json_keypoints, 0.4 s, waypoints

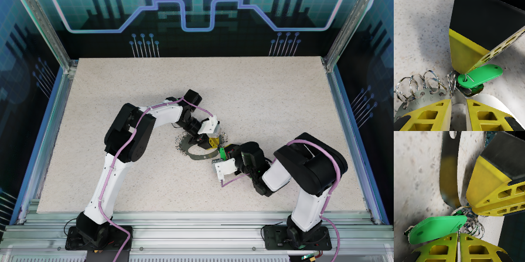R 308 -107 18, 72 45 -53, 46 26 85, 3. L 330 -64 16, -34 -74 -58, -92 38 6, 15. Camera -159 -2 953, 50 1 -86, 0 -100 -1
{"right": {"points": [221.1, -161.1, 81.1, 302.3, -109.9, 8.1, 312.9, -103.9, 27.7]}, "left": {"points": [371.0, 24.4, 86.1, 314.3, -57.7, 17.2, 346.4, -70.9, 15.2]}}

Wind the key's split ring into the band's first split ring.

{"right": {"points": [221.6, -162.1, 81.2, 302.1, -108.7, 9.4, 311.4, -103.6, 26.4]}, "left": {"points": [369.9, 13.4, 102.9, 319.3, -57.6, 18.6, 351.6, -71.1, 17.8]}}
